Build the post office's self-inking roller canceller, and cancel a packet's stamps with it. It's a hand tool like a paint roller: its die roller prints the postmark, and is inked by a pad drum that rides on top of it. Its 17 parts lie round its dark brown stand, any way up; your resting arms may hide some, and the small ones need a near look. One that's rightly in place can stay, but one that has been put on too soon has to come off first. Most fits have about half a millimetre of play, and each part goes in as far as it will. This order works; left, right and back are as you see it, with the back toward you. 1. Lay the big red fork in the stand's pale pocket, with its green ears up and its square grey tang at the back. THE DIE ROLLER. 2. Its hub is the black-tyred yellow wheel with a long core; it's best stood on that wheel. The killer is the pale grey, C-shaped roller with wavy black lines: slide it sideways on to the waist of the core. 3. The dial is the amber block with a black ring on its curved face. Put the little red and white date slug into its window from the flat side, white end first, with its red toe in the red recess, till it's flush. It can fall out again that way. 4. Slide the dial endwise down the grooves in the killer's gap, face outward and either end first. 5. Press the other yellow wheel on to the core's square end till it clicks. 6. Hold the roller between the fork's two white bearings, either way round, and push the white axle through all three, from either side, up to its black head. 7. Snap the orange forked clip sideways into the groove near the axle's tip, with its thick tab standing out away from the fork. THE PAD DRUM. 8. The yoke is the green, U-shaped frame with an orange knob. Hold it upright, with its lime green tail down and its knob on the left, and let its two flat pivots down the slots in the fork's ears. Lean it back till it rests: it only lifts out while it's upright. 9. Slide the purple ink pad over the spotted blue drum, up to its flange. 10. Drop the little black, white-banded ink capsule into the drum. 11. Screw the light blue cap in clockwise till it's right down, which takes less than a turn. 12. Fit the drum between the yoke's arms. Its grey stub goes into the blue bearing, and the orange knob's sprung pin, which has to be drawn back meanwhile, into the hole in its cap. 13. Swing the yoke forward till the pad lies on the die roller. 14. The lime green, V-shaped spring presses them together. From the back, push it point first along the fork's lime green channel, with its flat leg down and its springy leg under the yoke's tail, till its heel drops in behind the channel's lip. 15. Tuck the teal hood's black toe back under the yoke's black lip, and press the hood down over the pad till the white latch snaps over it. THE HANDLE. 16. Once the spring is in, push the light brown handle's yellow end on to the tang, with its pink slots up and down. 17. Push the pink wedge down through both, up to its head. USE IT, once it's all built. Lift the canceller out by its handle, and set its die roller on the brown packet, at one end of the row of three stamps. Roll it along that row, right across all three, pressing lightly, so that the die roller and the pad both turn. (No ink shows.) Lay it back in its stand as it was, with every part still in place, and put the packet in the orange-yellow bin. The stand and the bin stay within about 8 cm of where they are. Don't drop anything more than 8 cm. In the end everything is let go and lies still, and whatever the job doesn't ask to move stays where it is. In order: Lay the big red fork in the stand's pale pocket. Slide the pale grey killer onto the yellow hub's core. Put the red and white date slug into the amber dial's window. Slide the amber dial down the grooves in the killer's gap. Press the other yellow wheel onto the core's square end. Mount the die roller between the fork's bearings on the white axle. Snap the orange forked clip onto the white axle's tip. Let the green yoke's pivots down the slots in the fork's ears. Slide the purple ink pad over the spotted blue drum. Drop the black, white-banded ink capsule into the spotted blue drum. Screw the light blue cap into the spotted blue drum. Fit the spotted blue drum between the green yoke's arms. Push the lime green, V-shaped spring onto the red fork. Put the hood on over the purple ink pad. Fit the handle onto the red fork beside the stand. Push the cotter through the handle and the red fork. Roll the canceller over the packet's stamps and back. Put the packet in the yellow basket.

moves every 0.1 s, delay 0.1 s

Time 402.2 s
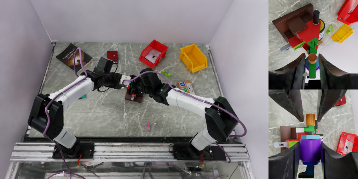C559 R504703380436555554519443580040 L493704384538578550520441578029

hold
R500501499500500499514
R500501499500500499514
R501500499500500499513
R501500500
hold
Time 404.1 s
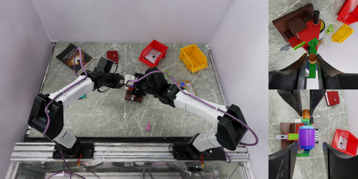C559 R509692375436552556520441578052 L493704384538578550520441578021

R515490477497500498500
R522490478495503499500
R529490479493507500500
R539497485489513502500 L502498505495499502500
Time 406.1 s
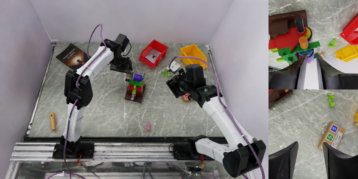C559 R560693371471569566575474560052 L502707402520596518525477594021

R520516503487513507500 L489524491485497511500
R526515506487516508500 L489520490489498509509
R524512506488515508500 L487517488491498508509
R519508506490513508500 L489516489492499507507
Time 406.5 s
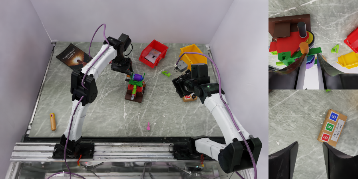C559 R569699372478575562585483550052 L502709402517598512525484596028

R520507508490513508500 L489517490493499507500
R515504507492511508500 L491515493494499507500
R514504508492511508500 L493511496496499505500
R514504507493510507500 L495506497498499503500
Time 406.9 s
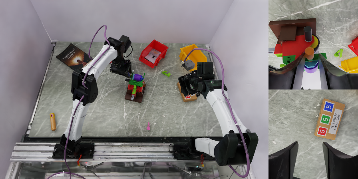C559 R577702374484579559591490539052 L500713400511599507525491596029

R506502505495507506500 L497500499
R503501504496505506500 L499497499
R503500505496505506500 L500497499
R505500506496506506500 L500497499
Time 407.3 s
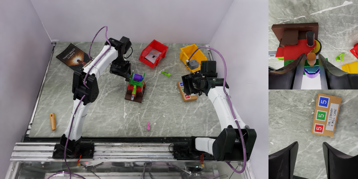C559 R581703374486581557594493534052 L499714400510599506524492597029

R505501506495506506500 L500497499
R504501505495506506500 L500497499
R504501505496505506500 L500497499
R502500505497504505500 L500496499
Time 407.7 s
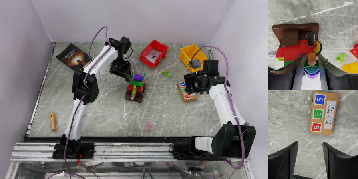C559 R583704375487582555595495529052 L499715400509599505524493597029

R500500504497503505500 L501495501
R497499504498502505500 L501494501
R497498504498502505500 L501493502
R497498503499502504500 L501494501
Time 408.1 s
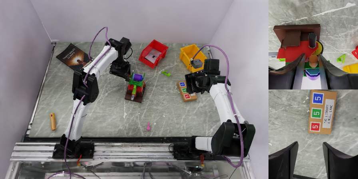C559 R584704375488583555596496528052 L499715399509599505524493597029

R497498503499502504500 L501496501
R497498503499501504500
R498499502499501503500
hold
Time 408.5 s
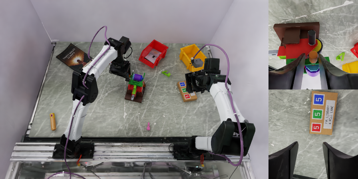C559 R584704376486583554596499527052 L499713399510599506524492597029

hold
hold
hold
hold
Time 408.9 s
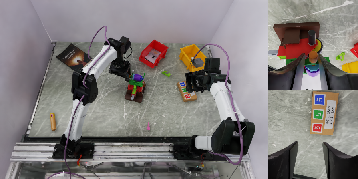C559 R583704376485583554596500526052 L499713399510599506524492597029

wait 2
R495503514501493499500 L498492500
R491506527501486500500 L495482500
R487510540502480500500 L493475500
R484511547503476500500 L490474498
R485507541505477499500 L487486495496500503500
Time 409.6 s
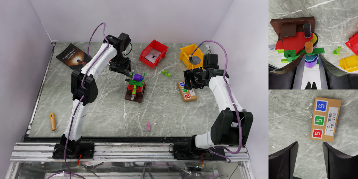C559 R582708384478585549593503536052 L499704402513598512523485596029

R483505542507476499500 L481492490495504505500
R481506542508475500500 L476496488496508507500
R481507540507476500500 L475499488496510507500
R479512540506476500500 L472498488500514508500
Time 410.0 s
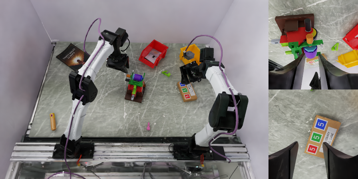C559 R579710396469583546585503553052 L495700400512599510527487595029

R478514539506476500500 L469495487503517508500
R477513539506476500500 L468493486505518509500
R476517538505476501500 L466489488509521508500
R476521537505477501500 L465489491512523508500
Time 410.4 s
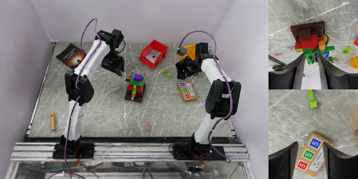C559 R575716408461582542574501567052 L487699395507599509540489591029

R479518526504481501500 L470494493511520507500
R480520517502484500500 L469497495511522508500
R480519512502487500500 L468499496512524509500
R481519512503490500500 L464502493513527511500
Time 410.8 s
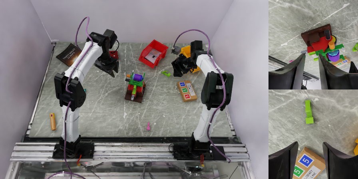C559 R572722416455581538565501576052 L478698391504599516557485581029

R481522510502492501500 L461501492514528511500
R485516507502494501500 L460499494515529511500
R489510505502495501500 L461499496516530511500
R491504503503495501500 L462502496515530511500
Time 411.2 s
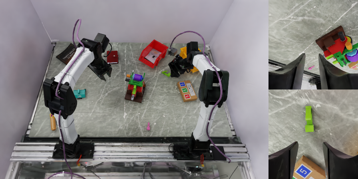C559 R569727418454581536563501578052 L467698386503597525576482563029

R492501502503495501500 L463504496515530512500
R492502501502495501500 L463505496515530512500
R492502500502495501500 L463504497515530512500
R493502500501496500500 L463504497515530512500
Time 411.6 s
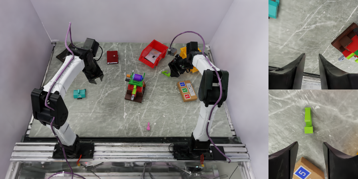C559 R569727419453581536561500579052 L456700381503594534590483540029

R494503499 L465504498515531511500
R496503498 L467506497515531511500
R499503499 L469506497514532510500
R501503499 L480504501511525507500
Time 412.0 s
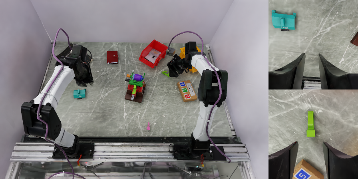C559 R567727419452580536559499581052 L444702377503590544598489515029

R502502499 L484503503511524506500
R502502499 L487503504510522505500
R502501499 L486506501509521505500
L488503501508517504500
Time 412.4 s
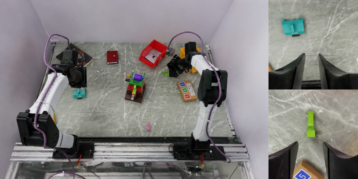C559 R567728419452580536559499581052 L438702375507587549600493497029

L491502503507516504500
L494503504507514503500
L494504504506513503500
L494505503506512502500
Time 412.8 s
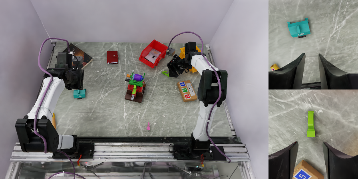C559 R567728419452580536559499581052 L435703374510585551599497486029

L494503503506511502500
L494503503506511502500
L496503504505509501500
L499502505504508501500
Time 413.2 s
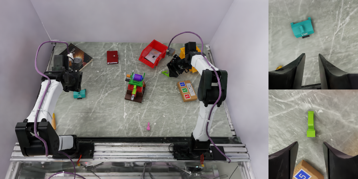C559 R567728419452580535559499581052 L432703373511584553598500480029

L502502506503506500500
L503503506503505500500
L503502506503504499500
L502503506503504499500
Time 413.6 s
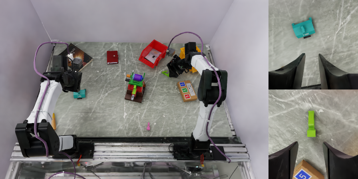C559 R567728418452580535559500581052 L432703373512584554597500477029

L502502505502503499500
L501501504
L500500502
hold
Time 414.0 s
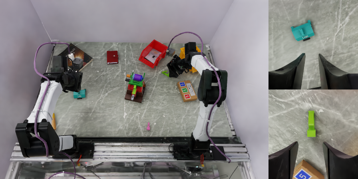C559 R567728418452580535559500581052 L433703375515582555597500474029

hold
L500502499
L500502499
L500502499
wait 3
R498505502
R496511503
R496512504
R495514505
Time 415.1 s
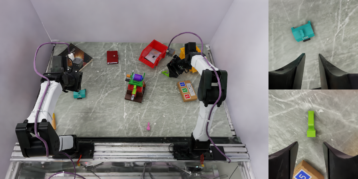C559 R567729419452580536559499581052 L432703375515582555597500474029

R494515505
R494514504
R494512503
R493512503
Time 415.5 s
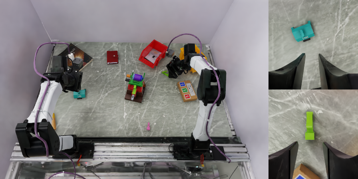C559 R566732419452580536559499581052 L432704375515582555597500474029

R493512504
R492513504
R493512503
R494510502
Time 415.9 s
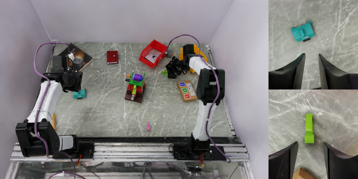C559 R565734420452580536559499581052 L432704375515582555597500474029

R495507501
R496506501
R496505501
R496505501
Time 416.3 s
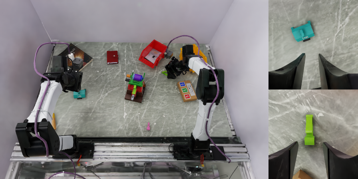C559 R565734420452580536559499581052 L432704375515582555597500474029

R496504501
R498503501
hold
R501499501
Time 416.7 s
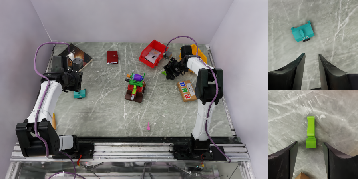C559 R564736420452581535559500581052 L432704375515582555597500474029

R501498501
R501498501
R501498501
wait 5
R500498501501500500460
R501499501501500500460
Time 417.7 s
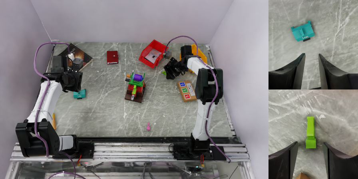C559 R564736420452581535559500581042 L432704375514582555597500474029

R500499501501500500460
R500499500501500500482
R501499500501500500483
R501499500501500500483
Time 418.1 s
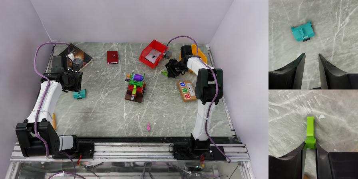C559 R564736421452580536559499581018 L432704375514582555597500474029

hold
hold
hold
hold
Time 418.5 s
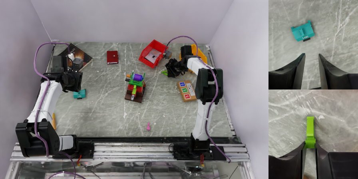C559 R564736421452580536559499581018 L432704375514582555597500474029

R500499498
R500499498
R500499498
hold
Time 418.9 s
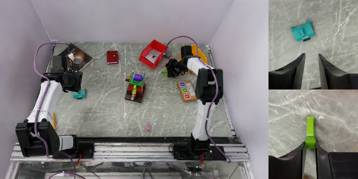C559 R564736421452580536559498581018 L432704375514582555597500474029

R500499498
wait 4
R500489498
R500479498
R496465495500502500490
R492452496501504500490
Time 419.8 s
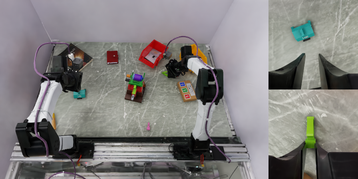C559 R564735418452582533559502581018 L432704375514582555597500474029

R481439489504511500490
R469432481504516501490
R462441474504519501490
R463456472502520502490
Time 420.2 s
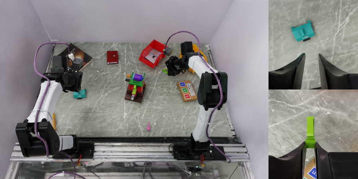C559 R557717412456581540566499575018 L432704375514582555597500474029

R469473474500522501490
R481487486499519501490
R481487488500520501490
R478483488502520501490
